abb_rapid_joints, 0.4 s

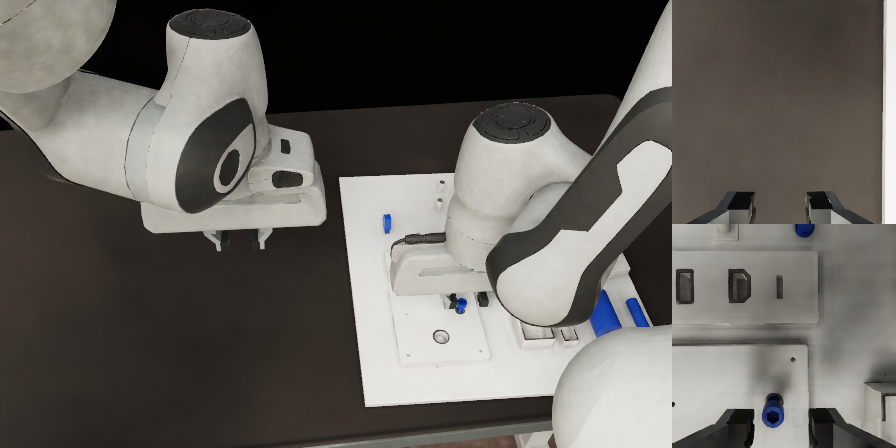R joints -42 18 35 -158 -56 166 96, 350 -218 43, -1 -2 -100, -7 -100 2, 31. L joints -9 7 -16 -147 3 153 21, 408 57 129, 0 0 -100, -6 -100 0, 27. Camera -98 27 708, 66 -11 -74, -14 -99 2
T_ROB_R: MoveAbsJ [-41.9,17.5,35.0,-157.8,-55.9,166.3,95.7], vmax, fine, tool0;
T_ROB_R: g_MoveTo 30.5;
T_ROB_L: MoveAbsJ [-9.3,6.6,-15.6,-146.8,3.5,152.9,20.5], vmax, fine, tool0;
T_ROB_L: g_MoveTo 26.9;

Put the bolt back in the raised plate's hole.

T_ROB_R: MoveAbsJ [-39.9,19.6,32.3,-156.9,-59.5,168.0,98.2], vmax, fine, tool0;
T_ROB_R: g_MoveTo 31.8;
T_ROB_L: g_MoveTo 27.6;
